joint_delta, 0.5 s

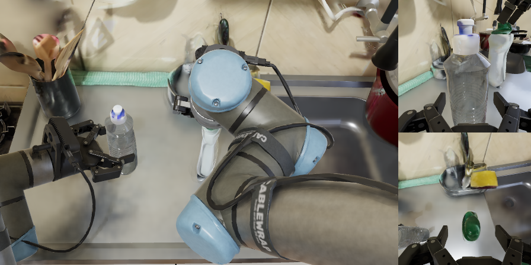R joints -36 -89 -134 -32 64 60, 463 -105 221, 50 -9 -86, -18 -98 0, 87. L joints -69 -146 -142 51 23 57, 478 84 102, 51 -81 -30, -85 -53 -2, 87. Camera -10 -26 830, 58 -7 -81, -3 -100 6

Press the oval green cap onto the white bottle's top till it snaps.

R544599518362490548499 L500500500500500500501
